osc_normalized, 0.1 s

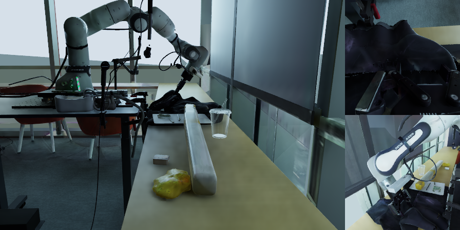R 529 294 102, -56 -3 -83, 1 100 -4, 76. Camera 512 -1566 365, 0 98 -22, 100 0 0

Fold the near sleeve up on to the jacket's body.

[0.014, 0.001, -0.015, -0.003, -0.019, -0.001, 0.14]
